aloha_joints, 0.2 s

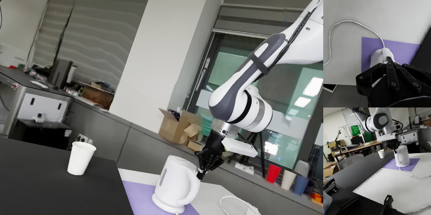R joints -13 28 3 -124 4 162 -18, 595 -111 177, 17 0 -99, -4 100 -1, 0. Camera 53 409 367, 88 -47 -1, -43 -84 33
[-0.232, 0.495, 0.047, -2.163, 0.074, 2.828, -0.314, 0.00]

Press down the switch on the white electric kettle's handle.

[-0.250, 0.387, 0.059, -2.226, 0.085, 2.780, -0.326, 0.45]
